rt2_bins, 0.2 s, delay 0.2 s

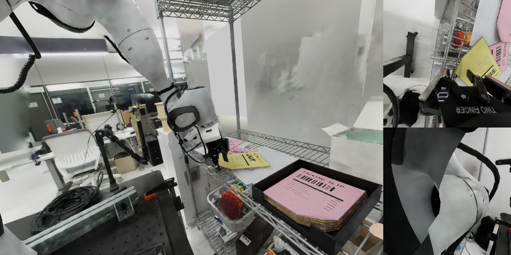R 582 195 31, 25 7 -97, 92 30 26, 56. Camera 308 -266 342, 32 92 -23, 92 -36 -16

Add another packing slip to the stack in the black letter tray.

0 128 128 128 128 128 128 94
